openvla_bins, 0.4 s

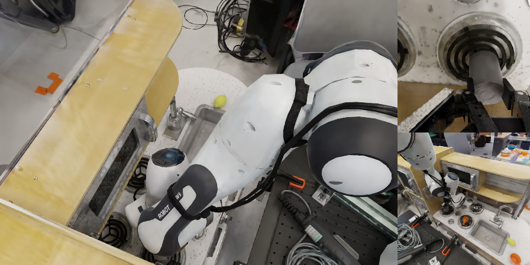R -97 311 940, -9 76 64, 96 23 -14, 37. Camera 1044, 0 -50 -87

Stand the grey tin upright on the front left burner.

128 128 128 128 128 128 0
